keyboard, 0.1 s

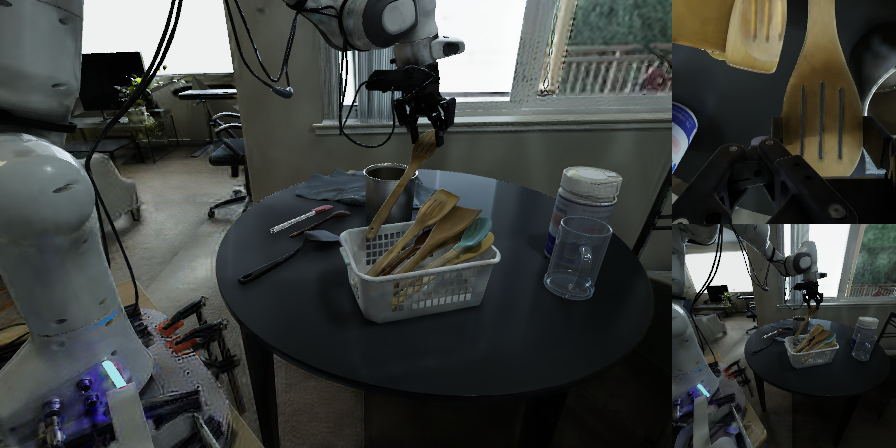R 197 222 825, 20 97 11, -70 6 72, 60. Camera 499, -2 46 89, 100 3 0

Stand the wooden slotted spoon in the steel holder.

> d1 r15 w13 i2 l1 x40
